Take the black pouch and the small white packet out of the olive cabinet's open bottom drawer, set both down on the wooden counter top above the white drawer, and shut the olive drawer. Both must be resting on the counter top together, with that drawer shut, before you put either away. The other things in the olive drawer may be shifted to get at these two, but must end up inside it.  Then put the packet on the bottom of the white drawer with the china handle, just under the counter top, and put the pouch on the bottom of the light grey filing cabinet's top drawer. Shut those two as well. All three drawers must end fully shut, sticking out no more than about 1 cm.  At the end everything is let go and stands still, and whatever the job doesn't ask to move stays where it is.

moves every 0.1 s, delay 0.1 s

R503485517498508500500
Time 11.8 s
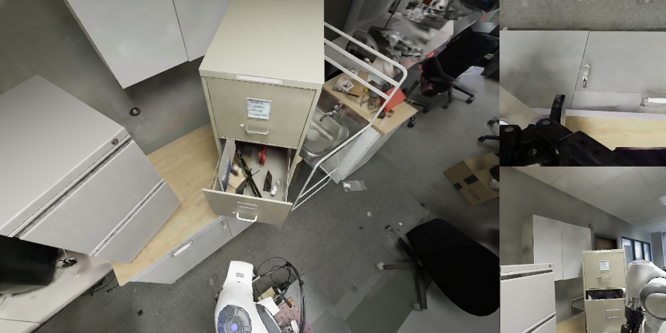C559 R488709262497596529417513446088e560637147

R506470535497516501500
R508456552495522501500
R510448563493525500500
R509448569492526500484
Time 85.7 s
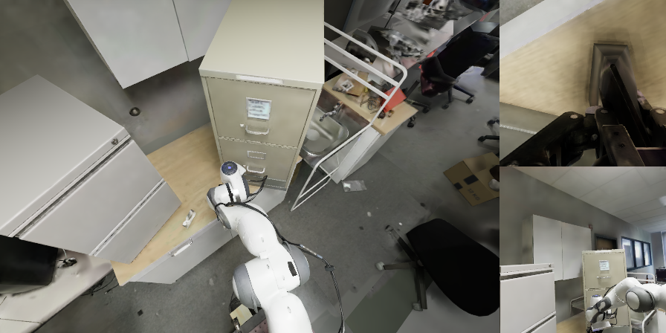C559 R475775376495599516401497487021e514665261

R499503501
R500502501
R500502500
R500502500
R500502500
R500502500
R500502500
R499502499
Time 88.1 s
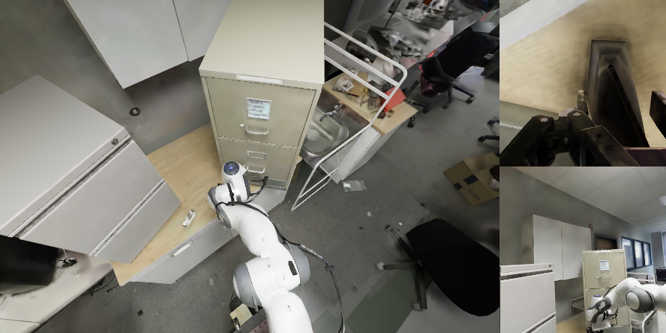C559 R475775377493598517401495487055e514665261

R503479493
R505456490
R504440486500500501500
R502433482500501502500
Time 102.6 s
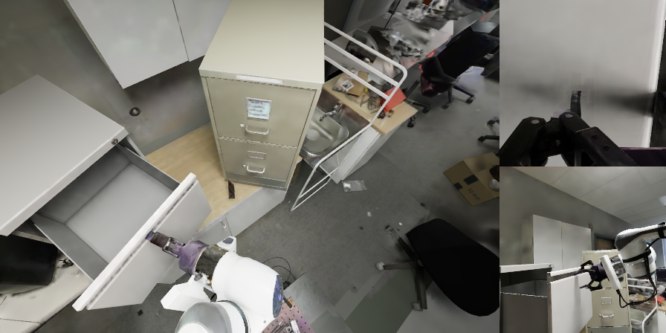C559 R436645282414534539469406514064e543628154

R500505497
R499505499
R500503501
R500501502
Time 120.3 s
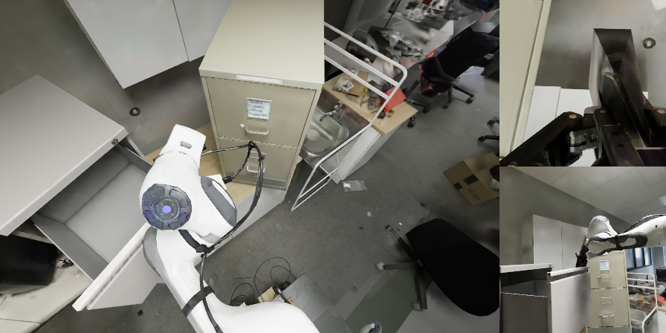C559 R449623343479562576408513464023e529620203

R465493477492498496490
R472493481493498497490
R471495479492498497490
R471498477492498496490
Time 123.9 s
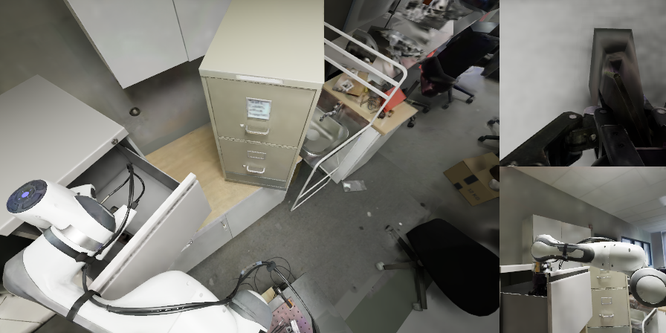C559 R389679294491600502459498409023e489644227

R506509484492489500490
R506504485493490501490
R506502486494492502490
R506500487495494502490
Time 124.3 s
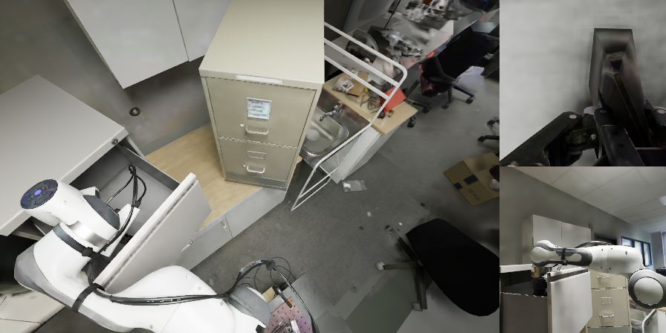C559 R389684293493600498464496407023e489645228

R506499488495495502490
R506501488496495502490
R506504488496495502490
R506505488496495502490
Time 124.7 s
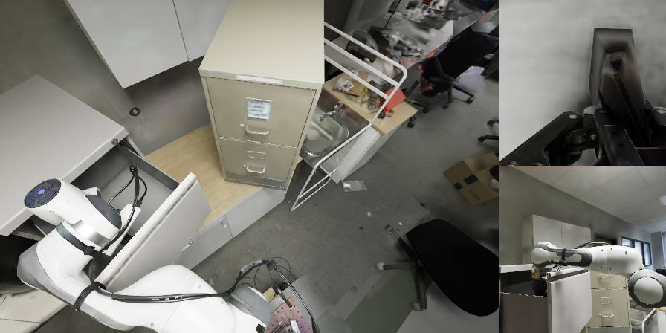C559 R389685293492600498464495407023e489644228

R506505488496495502490
R506505488496495501490
R506505488496495501490
R506504488496495501490
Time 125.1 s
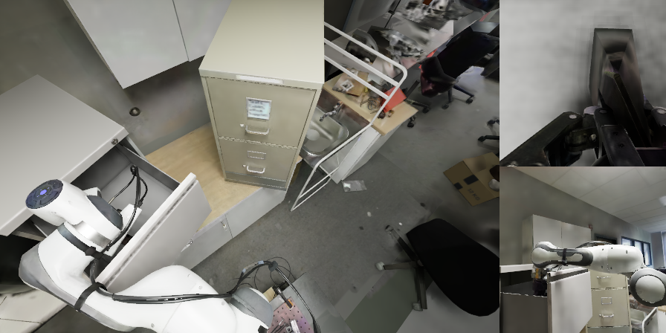C559 R389685293492600498465495407023e490643228

R506504488495495501490
R506504488495495501490
R506504488495495501490
R506504488496495501490
R506504488496495501490
R506504488496495501490
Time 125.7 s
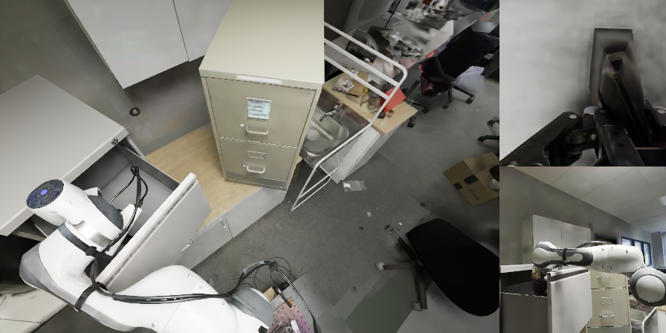C559 R389685293491600498465495407023e490643228

R506504488496496500490
R506504488495496500490
R506504488495496500533
R506504488495496500532
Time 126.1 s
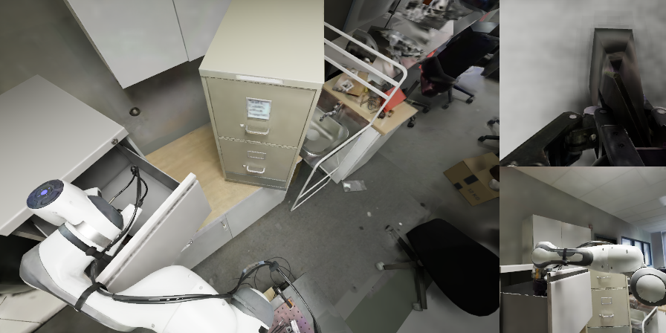C559 R389685293492600498465495406027e490643228

R506504488495496500532
R505501488496496501524
R504496491497496502516
R504493494498497502507
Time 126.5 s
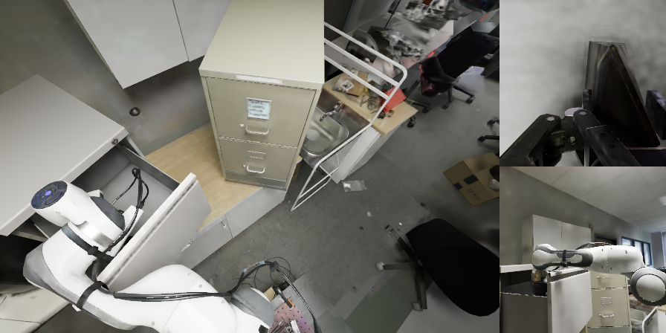C559 R390688291492600494467492406055e491643228

R504492496
R504494497
R502497498
hold
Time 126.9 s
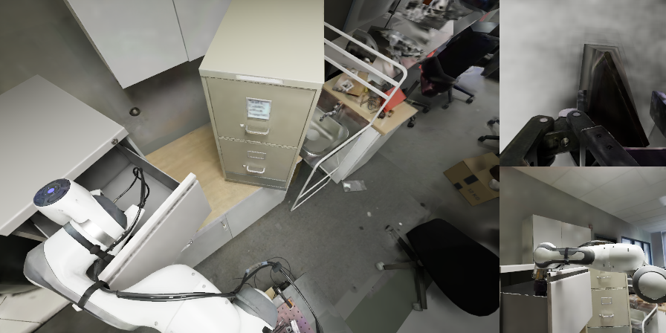C559 R391685290491599493469491405055e492641227

R499502500
R499502501
R499501502
R499484502502502500500
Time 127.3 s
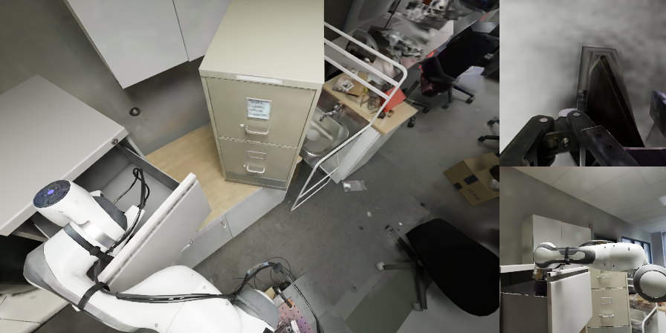C559 R391686289491599493469491405055e493641227

R500468503503503500500
R501451505507510501500
R503440507511517501500
R506439509514522501500
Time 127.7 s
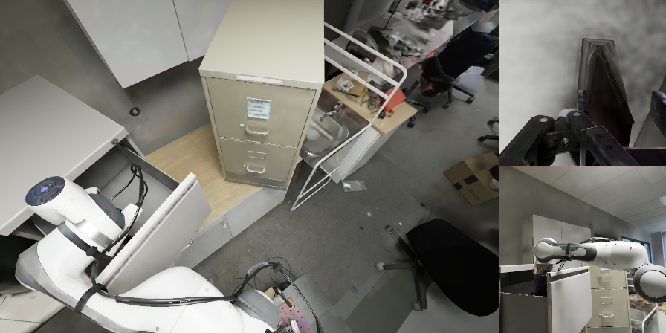C559 R391675291487599498464494407055e493640226

R509441511515524500500
R513444515516524501500
R515445520516524502500
R517449521514519506500
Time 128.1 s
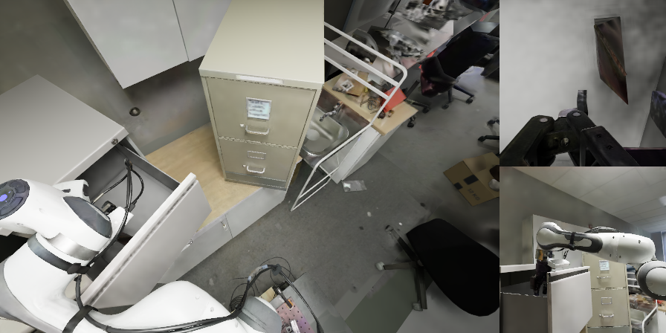C559 R393658294485598516445505417055e495637222

R517452521512515509500
R521455517511507514500
R527458513510501517500
R538459504508497519500
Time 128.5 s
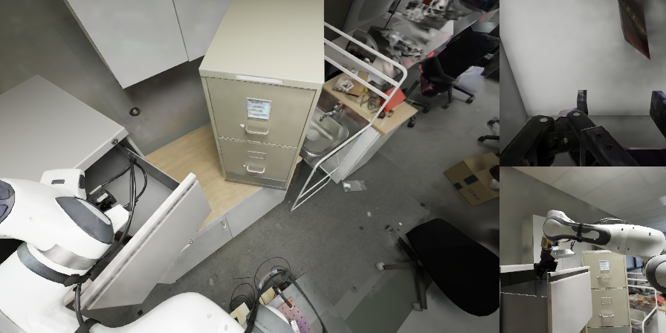C559 R396642301473592529437506422055e503631216

R549460496507494519500
R560461487508493518500
R566464481508493518500
R563474475507494515500
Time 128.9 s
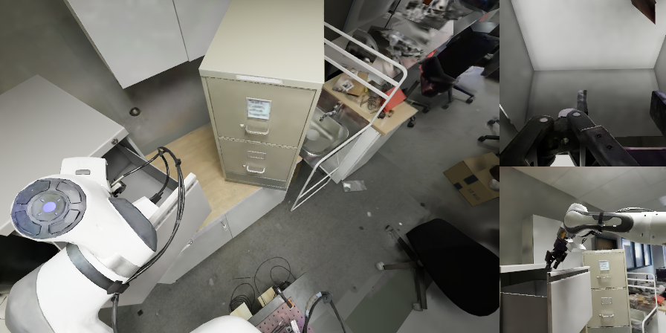C559 R408627301452581534442500418055e521622204

R558483474506495512500
R552489474505496510500
R535496481504497506500
R533500481503498505500
